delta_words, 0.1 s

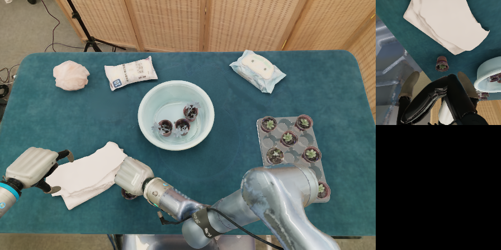R -166 756 113, -11 97 -23, -89 0 46, 67, tips -22 86 128, -36 141 144, -29 81 87, -42 78 75, -55 82 61. L -361 682 131, 50 85 -15, 28 0 96, 70, tips 33 79 128, 49 139 137, 46 76 89, 53 76 66, 69 76 56. Camera 859, -2 93 37, 100 2 0

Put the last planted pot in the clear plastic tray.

R left 14 down 6 near 5 ccw 1 tipleft 1 open 7t500500500i500499500 L right 0 tipaway 0 open 3t500501500
